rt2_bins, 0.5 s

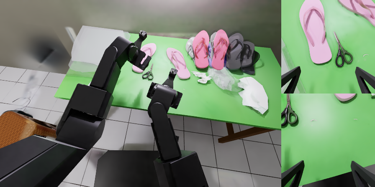R 490 -86 76, 48 -21 -85, -41 -91 -1, 84. L 666 32 111, 44 -31 -84, -59 -81 -1, 99. Base. Camera 216 28 569, 49 -1 -87, 1 -100 2

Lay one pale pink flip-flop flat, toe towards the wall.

0 128 128 128 128 128 128 37 128 128 128 128 128 128 2 147 132 130
